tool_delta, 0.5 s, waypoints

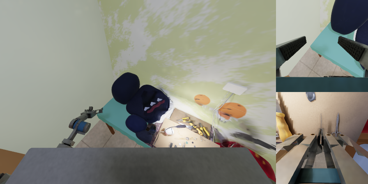R 498 977 102, 0 100 1, 86 0 -50, 3. L -404 787 519, -2 67 75, 100 0 2, 93. Base. Camera 1011, 0 73 69, 100 1 0

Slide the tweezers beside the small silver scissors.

R504498504500500500497 B500500500
